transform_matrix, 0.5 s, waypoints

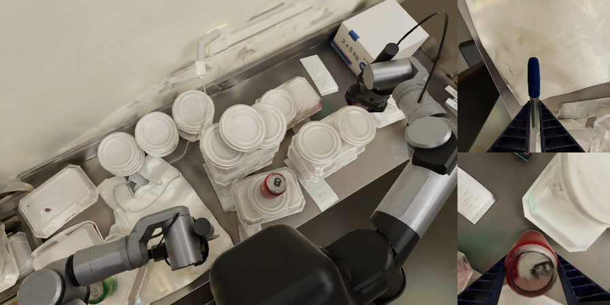R 357 -646 97, 14 -23 -96, -84 -55 1, 66. L 226 62 124, 0 -1 -100, 98 -22 0, 13. Camera 140 10 1059, 29 -16 -94, -49 -87 0
right matrix: 0.531 -0.836 0.139 0.357 -0.804 -0.549 -0.228 -0.646 0.267 0.009 -0.964 0.097; gripper: 0.066
left matrix: 0.217 0.976 -0.002 0.226 0.976 -0.217 -0.005 0.062 -0.005 -0.001 -1.000 0.124; gripper: 0.013

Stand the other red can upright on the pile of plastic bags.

right matrix: 0.525 -0.838 0.151 0.359 -0.805 -0.546 -0.233 -0.648 0.278 0.001 -0.961 0.195; gripper: 0.054
left matrix: 0.216 0.976 -0.003 0.226 0.976 -0.216 -0.006 0.062 -0.006 -0.002 -1.000 0.125; gripper: 0.005
